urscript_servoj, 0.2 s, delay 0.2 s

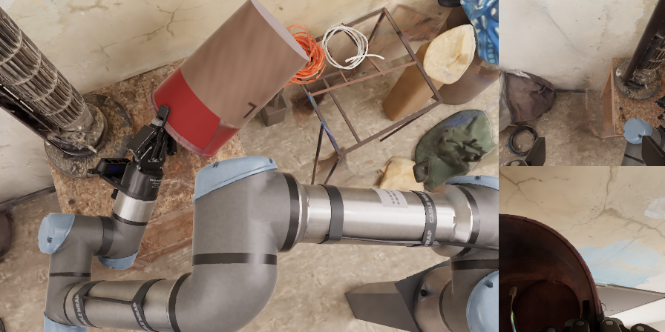R joints -22 -163 -54 -192 33 116, 539 13 193, 65 -64 42, -6 50 86, 7. L joints -44 -53 -111 -85 71 42, 370 424 511, 47 1 -88, 0 -100 -1, 88. Camera 166 -10 1050, 24 -10 -97, -38 -93 0
servoj([-0.3866, -2.8492, -0.9509, -3.3513, 0.5726, 2.0250]) # right
rq_move(235) # right
servoj([-0.7651, -0.9226, -1.9371, -1.4920, 1.2373, 0.7384]) # left
rq_move(0) # left

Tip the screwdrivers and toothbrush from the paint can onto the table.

servoj([-0.3876, -2.8580, -0.9463, -3.3646, 0.5798, 2.0379]) # right
rq_move(255) # right
